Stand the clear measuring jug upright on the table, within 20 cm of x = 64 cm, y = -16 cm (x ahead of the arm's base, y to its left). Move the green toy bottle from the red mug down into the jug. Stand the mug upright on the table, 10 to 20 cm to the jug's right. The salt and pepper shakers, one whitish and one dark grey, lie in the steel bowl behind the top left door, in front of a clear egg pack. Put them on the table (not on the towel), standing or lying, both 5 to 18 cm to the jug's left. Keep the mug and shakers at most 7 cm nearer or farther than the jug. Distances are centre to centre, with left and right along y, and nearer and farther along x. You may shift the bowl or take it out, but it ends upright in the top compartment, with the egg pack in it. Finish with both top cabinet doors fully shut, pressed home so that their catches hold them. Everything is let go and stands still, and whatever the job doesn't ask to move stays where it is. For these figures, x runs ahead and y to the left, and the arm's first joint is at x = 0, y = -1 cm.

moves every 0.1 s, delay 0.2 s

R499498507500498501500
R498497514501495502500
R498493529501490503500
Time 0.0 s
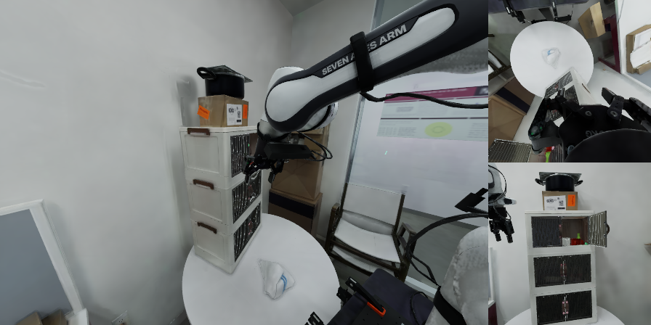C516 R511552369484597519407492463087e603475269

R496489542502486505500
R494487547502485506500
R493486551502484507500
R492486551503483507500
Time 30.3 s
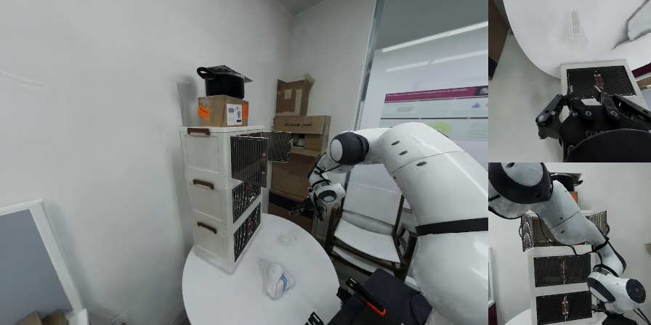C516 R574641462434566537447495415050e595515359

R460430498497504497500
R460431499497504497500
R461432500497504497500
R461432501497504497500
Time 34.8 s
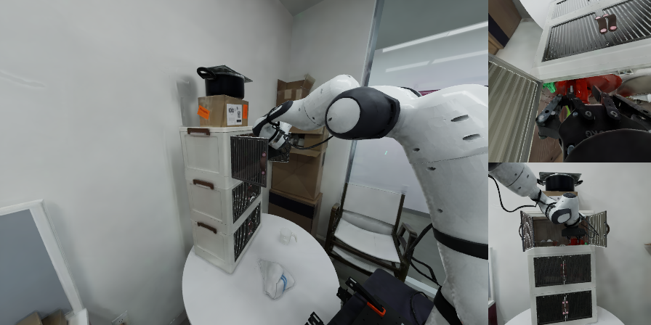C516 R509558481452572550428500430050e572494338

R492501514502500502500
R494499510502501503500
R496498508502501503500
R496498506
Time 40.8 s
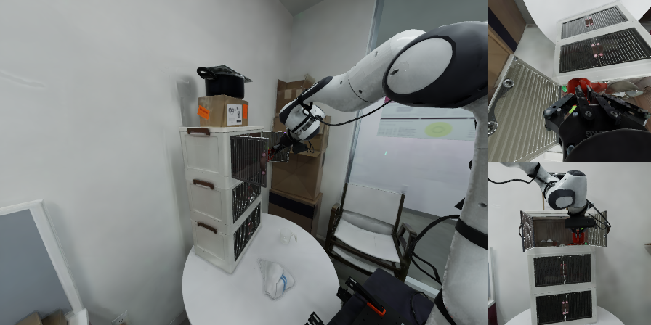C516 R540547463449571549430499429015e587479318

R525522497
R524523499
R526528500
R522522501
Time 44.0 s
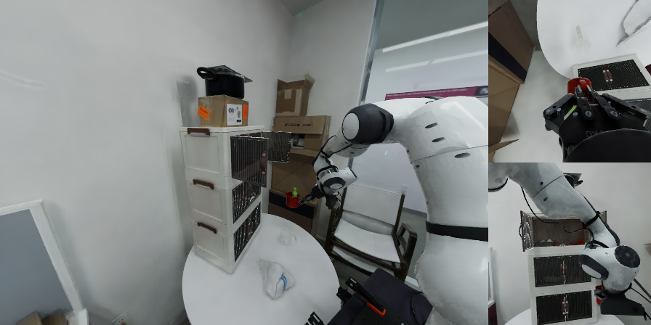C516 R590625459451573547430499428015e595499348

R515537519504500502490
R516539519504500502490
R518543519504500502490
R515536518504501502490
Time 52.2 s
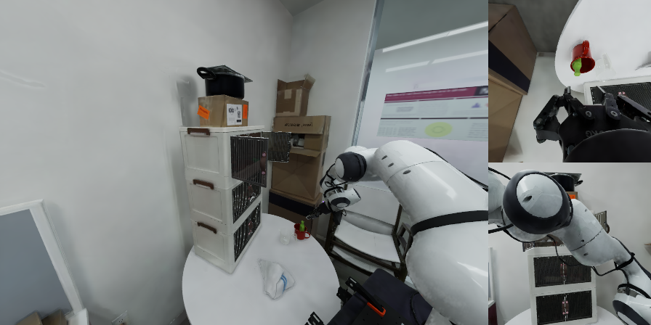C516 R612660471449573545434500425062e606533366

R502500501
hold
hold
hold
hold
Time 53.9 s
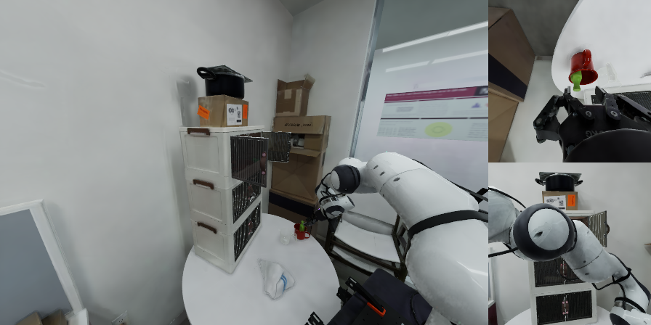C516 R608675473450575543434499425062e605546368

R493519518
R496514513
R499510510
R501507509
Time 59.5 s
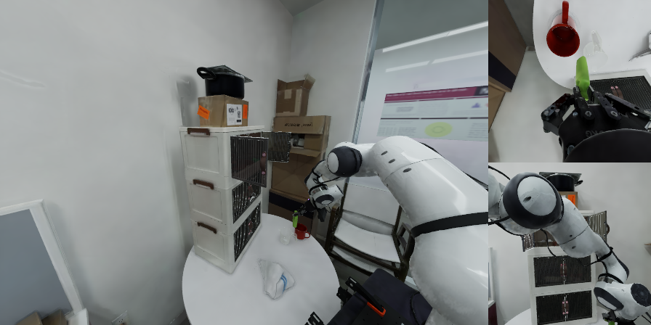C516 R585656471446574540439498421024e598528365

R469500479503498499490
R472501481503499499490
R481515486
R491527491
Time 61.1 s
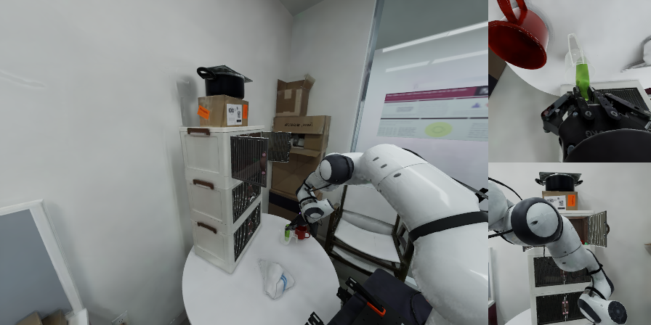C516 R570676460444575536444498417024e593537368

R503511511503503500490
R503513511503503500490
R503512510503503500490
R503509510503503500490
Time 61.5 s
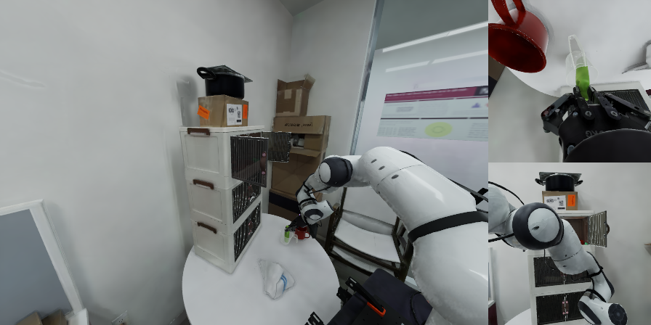C516 R570678461444575536444498417024e593539368

R503506510504503500490
R502504510504503500490
R502503510504503500490
R503503509503503500490
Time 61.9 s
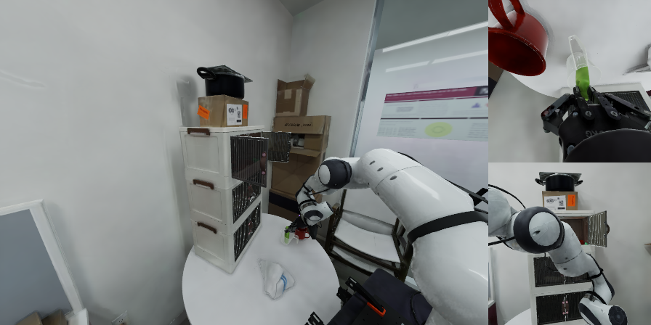C516 R570680461444575536444498417024e593541369

R502503507503502500490
R502503505
R501502503
hold
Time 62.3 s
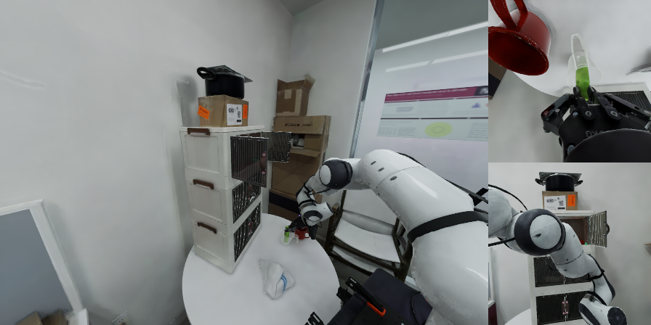C516 R571681463445574539442500418024e594542369

hold
hold
hold
hold
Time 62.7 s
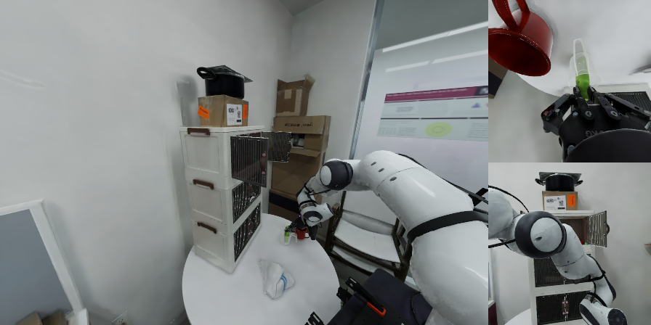C516 R571681464445573540442501419024e595543369

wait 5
R500499498499500500525
R500499498499500500525
R500499498499500500525
R500499498499500500518
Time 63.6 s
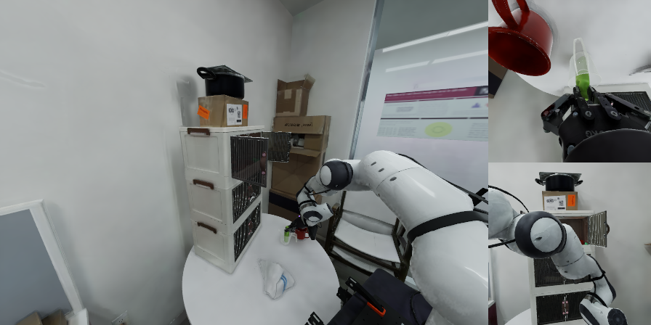C516 R571681464445573540442501419028e595543369

R500499498499500500509
hold
hold
hold
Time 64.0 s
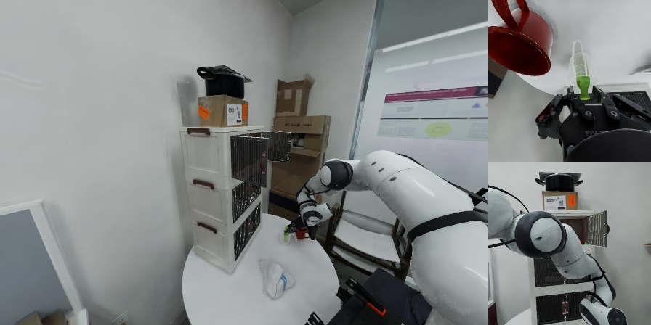C516 R571681464445573540442501419050e594543369

hold
hold
hold
hold
R502494497
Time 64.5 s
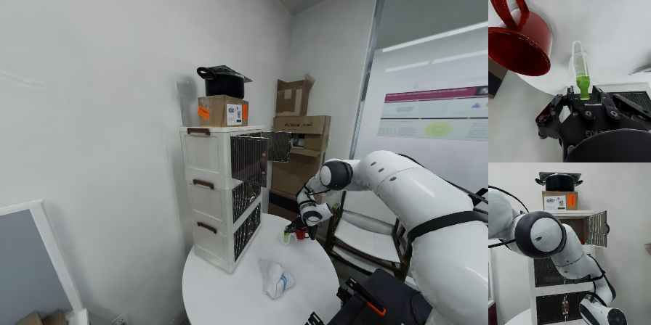C516 R571681464445573540441500419050e594543369

R503490496
R507477494
R511466491
R504453487500503504474
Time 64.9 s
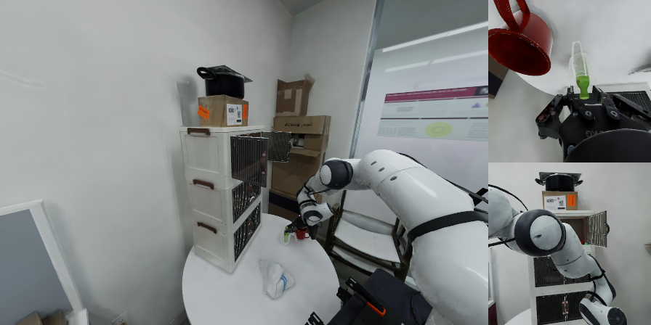C516 R571680463445574540441500419050e594541368

R496444483500507507474
R482436480499512512477
R470431477499515516487
R463427476497517518500
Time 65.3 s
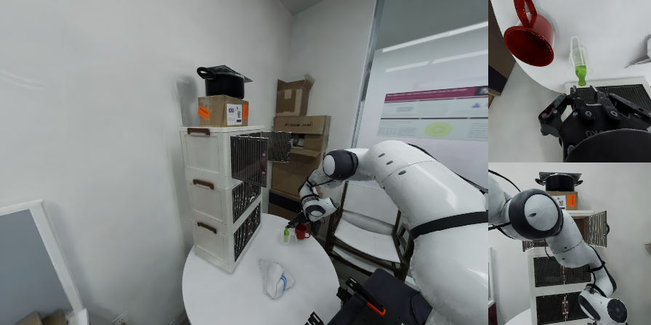C516 R573669461446573542438499422033e595531366

R462426476496517518500
R463425477493517517500
R464425479492516517500
R465425481490516516500
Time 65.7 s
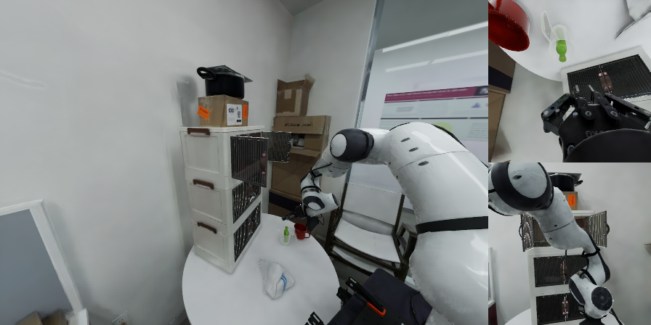C516 R562650456442565549427485433024e595515359

R465426482490515516500
R466426483488514515500
R465427484487514515500
R465428486486513514500
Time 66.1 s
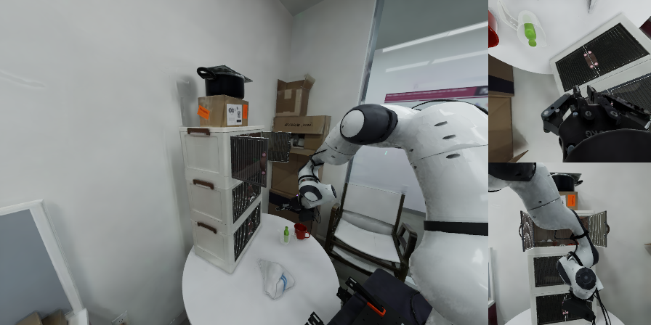C516 R550629451439561551422466447024e593500349

R464428486486512514500
R462430487485510514500
R461431487484509514500
R461432488483508513500
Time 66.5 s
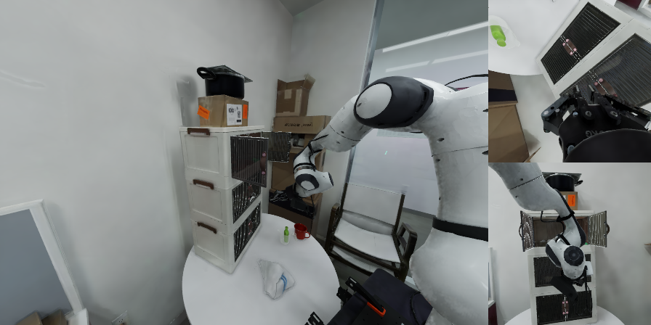C516 R539608447436558551423448464024e591489337

R461433489482508513500
R460434491481507512500
R459435492481507512500
R456436493480506512500
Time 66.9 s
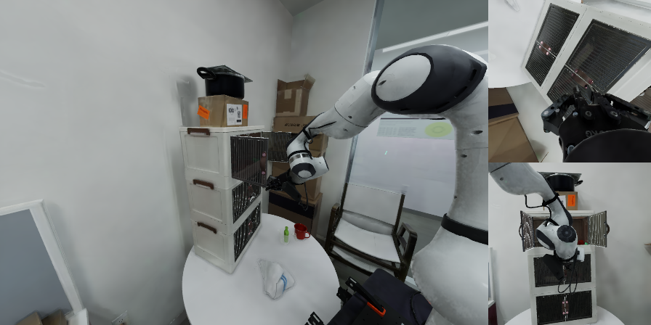C516 R527588443432557545430432480024e589482326

R453436495480506512500
R449436498479504513500
R446437501479503513500
R441442505478501511500
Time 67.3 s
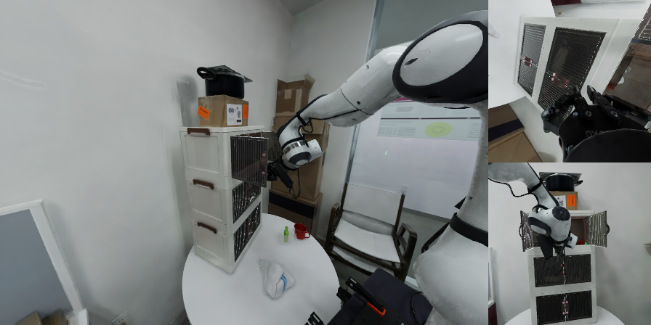C516 R514570439428558538437422500024e587479318

R438446508477500510500
R444462511480498506500
R453477515485497504500
R464490518489497502500
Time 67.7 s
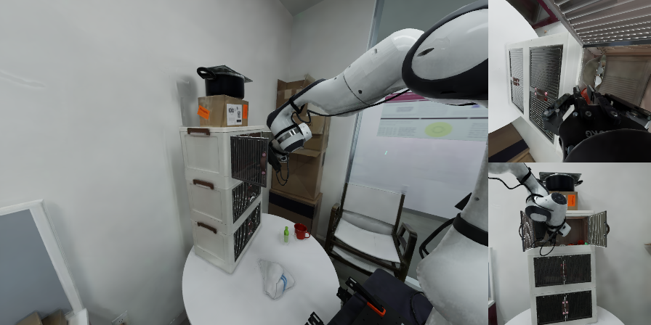C516 R499553436424559527445419519024e586478315

R471497520492497502500
R476498519494497502500
R479497518495497502500
R481495516496497502500
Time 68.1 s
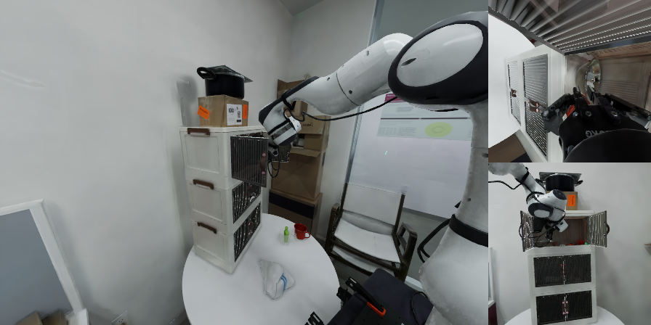C516 R490550437423561519444422528024e584480319

R482494515496497502500
R482494514496497502500
R483495514497498502500
R486496514498498502500
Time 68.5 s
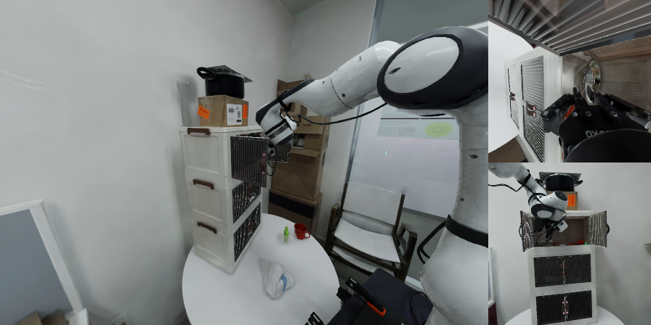C516 R486549438423562515444423530024e583482323

R489496513
R492497512
R494496512
R494496511
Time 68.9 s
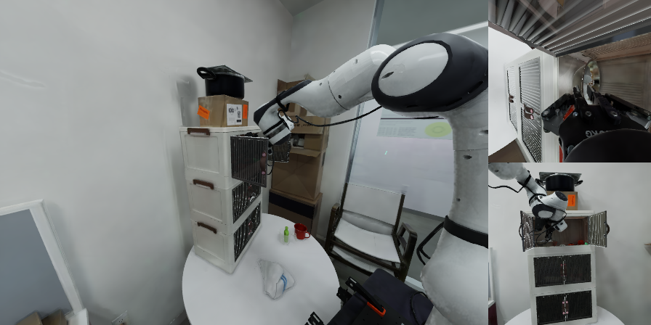C516 R484549438423562513444423531024e582483325

R494496511
R495497511
R497497509
R498497506
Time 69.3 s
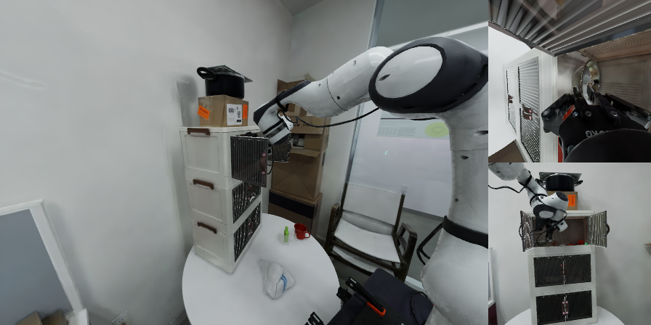C516 R483549439422562512444423531024e582483326

R500497503
R501498500
R502498498
R501499497
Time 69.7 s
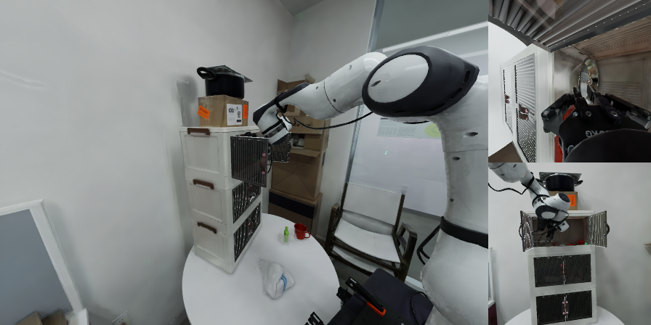C516 R482548442421561512445423531024e582485329

R501500497
R501500497
R501500497
R501500497
R501500497
R502500498
R502500498
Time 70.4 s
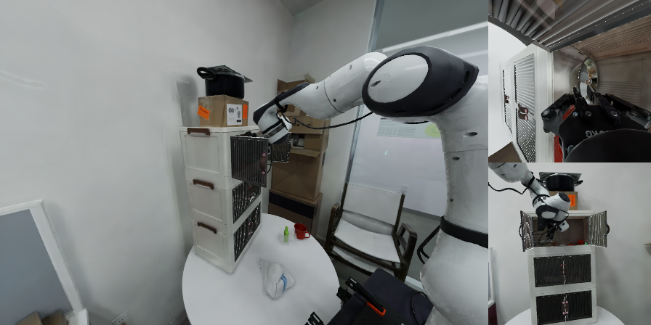C516 R482548442421561512445422530024e582485329

R502501498
R502501498
R501501498
R501501498
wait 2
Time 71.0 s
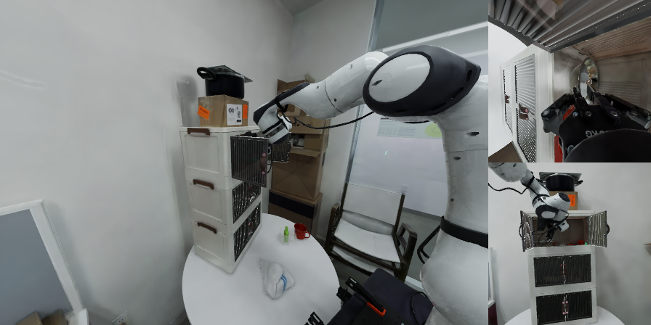C516 R482548441421561512445423531024e582484328

hold
hold
hold
R496502501
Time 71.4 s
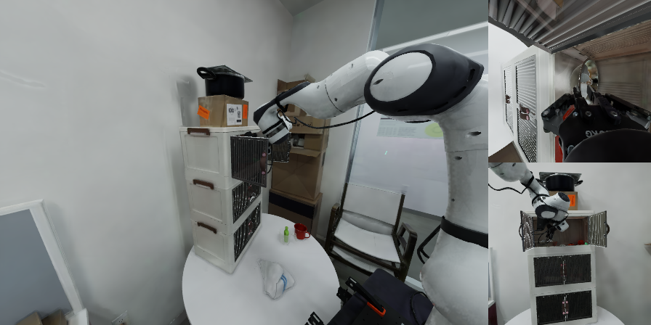C516 R482548441422561511444423531024e582484328

R493505501499500500500
R485511501
R480516502498500500500
R477519504
R481516507
R482513509499501500500
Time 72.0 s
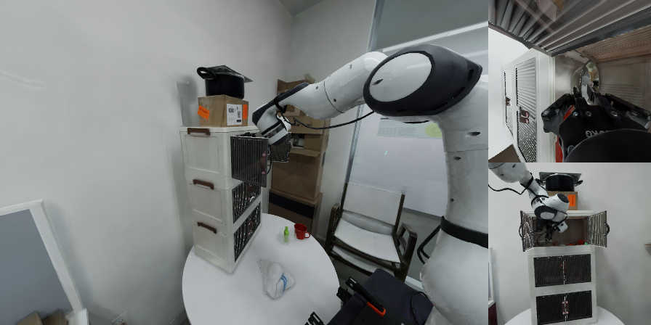C516 R480550439422561510444423531024e581485328

R483510511
R483508512
R482507512
R484505512
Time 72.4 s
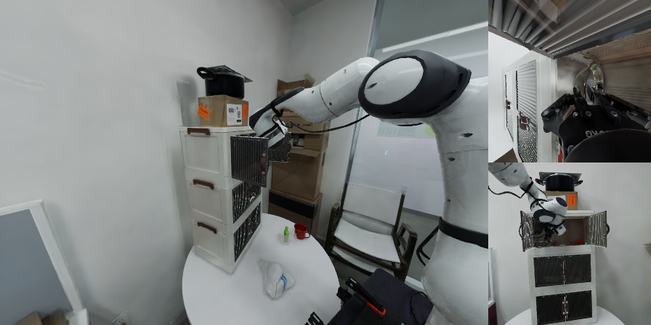C516 R477554438422562509443424532024e580486330

R484505512
R484506512
R483507512
R484506512
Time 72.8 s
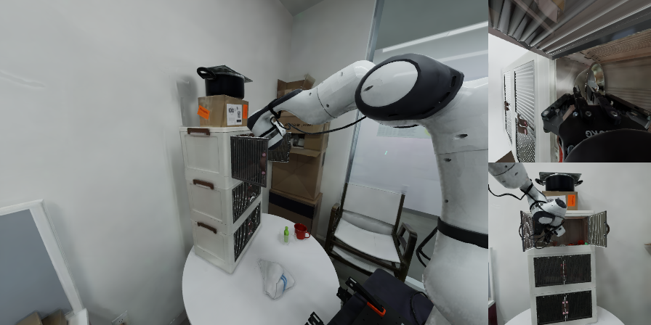C516 R475556438422562509443424533024e579487331

R486506512
R488506511
R489506511
R490506511
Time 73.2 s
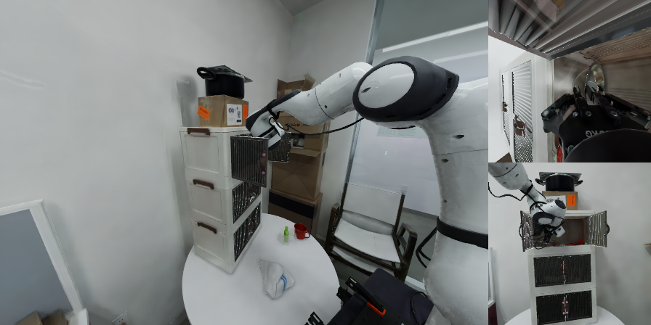C516 R474556439422562509444424532024e579487332

R490506510
R491506509
R494504507
R498501505
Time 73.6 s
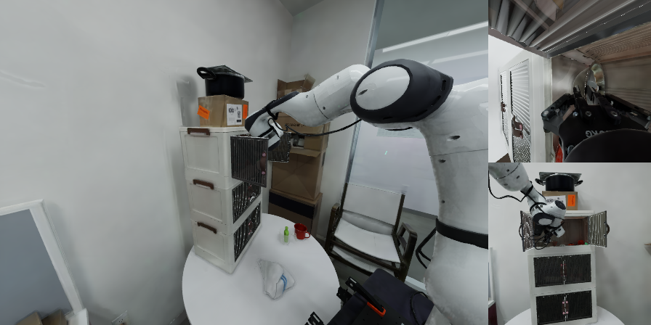C516 R472557440422562509444424533024e578488333

R501497503
R502495501
R502496499
R502497497
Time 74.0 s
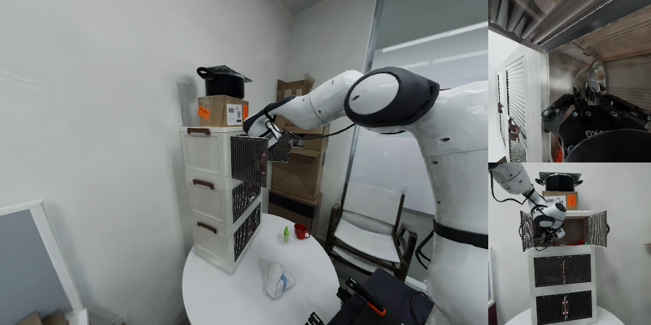C516 R470558442422561510444424533024e577490335

R502499496
R502499496
R502499496
R503499496
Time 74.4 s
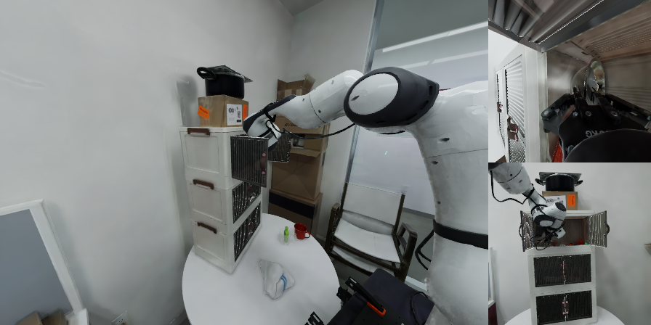C516 R470557442422561510445423533024e577490335

R503499496
R503500496
R502501496
R502502496
R501502497
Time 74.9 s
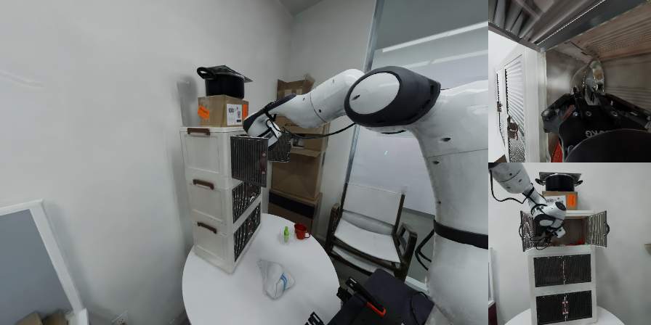C516 R471557442422561510444423532024e577490335

R501501498
hold
hold
hold
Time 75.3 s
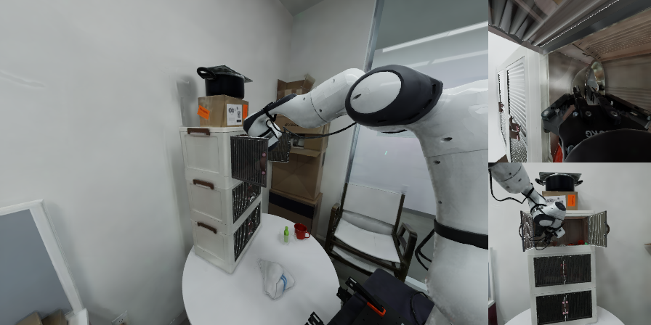C516 R471557441422562510444424533024e577490335

hold
R500500501499499500476
R500500501499499500476
R500500501500500500479
R500500502500500500488
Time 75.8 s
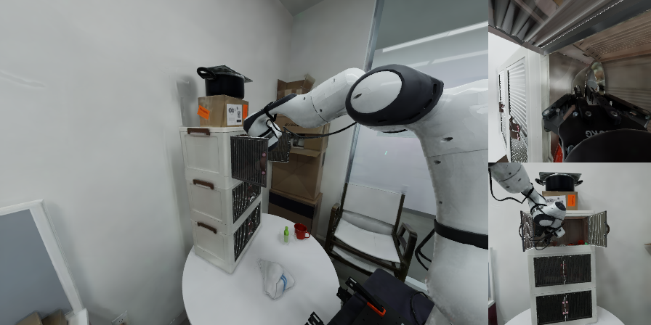C516 R471557441422562509444424533016e577490334

R499500502500500500490
R499500502500500500490
R499500502500500500490
R499500502
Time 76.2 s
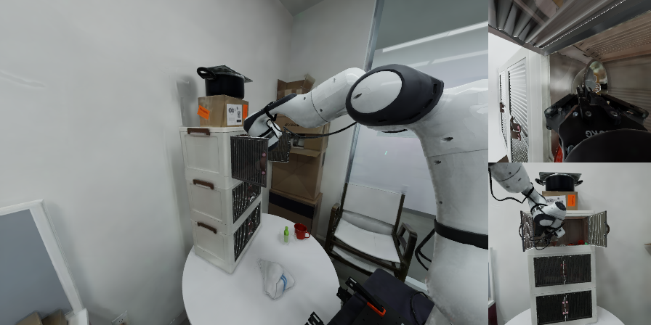C516 R471557441422562509444424533009e577489334

R499500502
R499500502
R499500502
R501500501
R502499500
R508498496499501499490
R513496493498501498490
R520493489498501497490
R525489485498501497490
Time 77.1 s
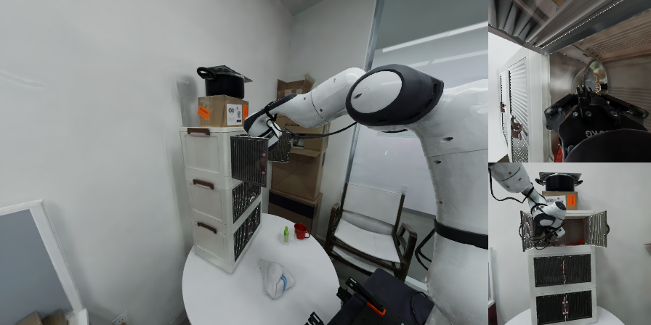C516 R472557441422562509443425533009e577489334

R528483482498501497490
R529477480498501497490
R530471481499501497490
R530468481500501497490
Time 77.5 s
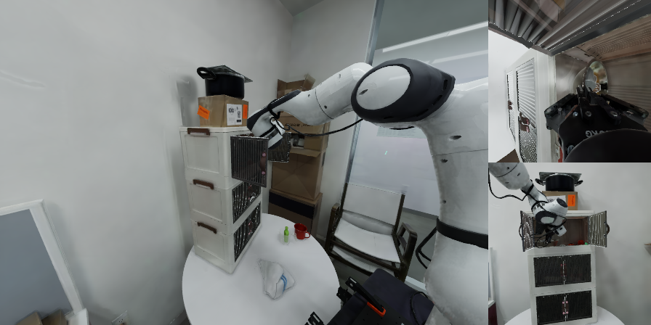C516 R477555440424564508442427535009e579487332

R529467481
R529468481500501498490
R521477484
R514486487
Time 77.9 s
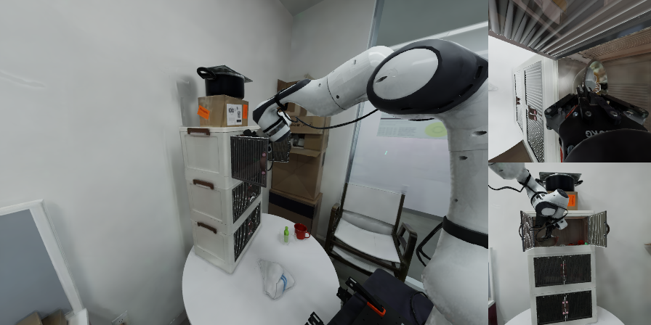C516 R484547437426566508440428536009e582483326

R507494489
R504498491
R503499493
R502497494
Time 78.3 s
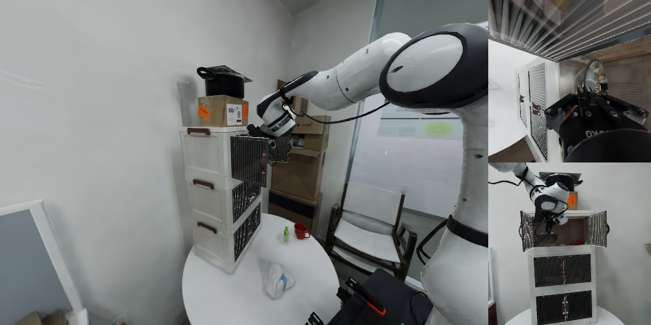C516 R488543435426567508439429536009e584481322

R502495496
R501495498
R500496500
R499498501
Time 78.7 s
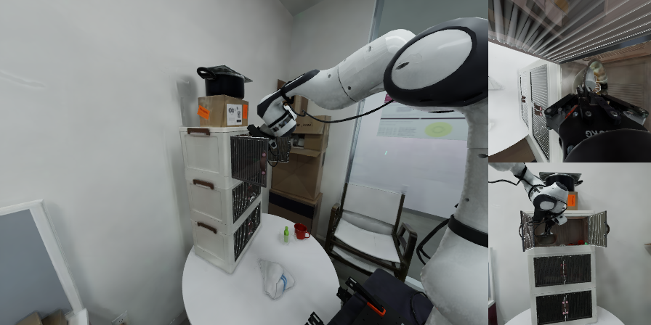C516 R489543433427568508439430536009e584480320

R499500502
R499501502
R499501502
R498500502
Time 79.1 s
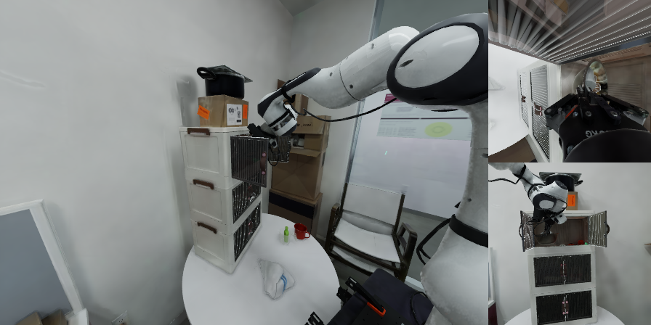C516 R489542433427567508439430536009e584480319

R498500502
R498500502
R498500502
R498500502
R504500503
R509499503
R524497505500500501490
R537496505
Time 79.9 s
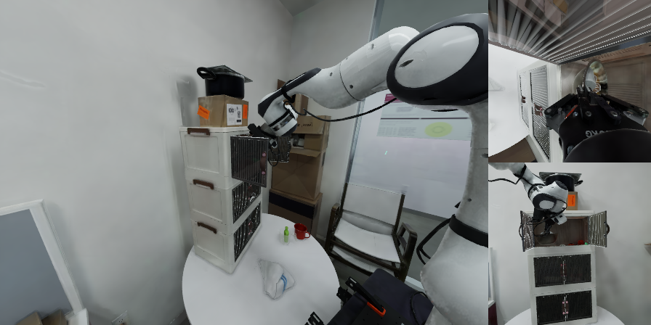C516 R489542433426567508440429537009e584480319

R533496502
R538495499499500501490
R540494496
R533495493498500501490
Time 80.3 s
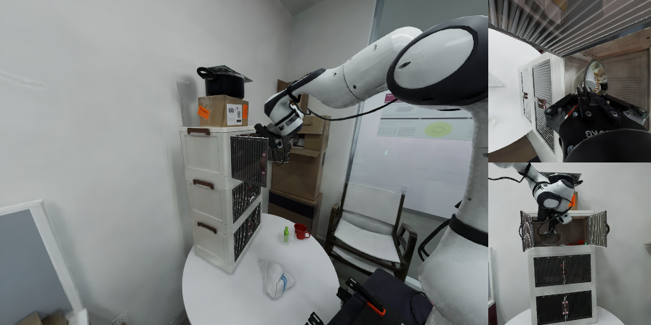C516 R498542437426566509441429537009e586479319

R538495490
R541495487499498501490
R541496485
R545497482499497500490
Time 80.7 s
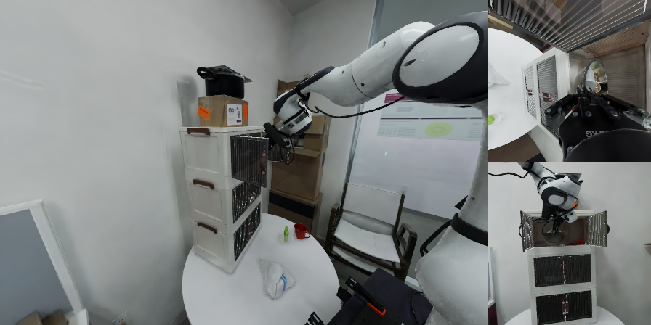C516 R508541437425566509442428539009e589478317

R547497479499497500490
R548498477499496500490
R536498480499497500490
R536498479500497500490
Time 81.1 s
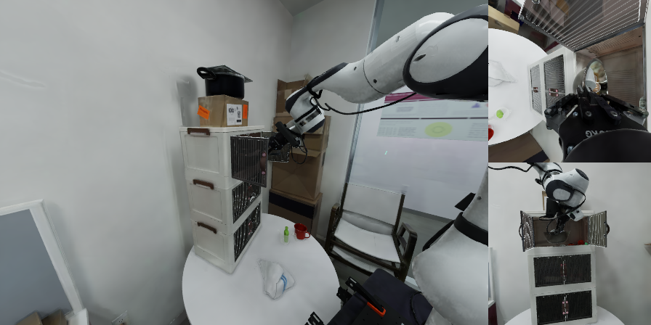C516 R521540435425565508442428538009e591477314

R537499478500497500490
R542499477499496500490
R535499480499497500490
R537505481
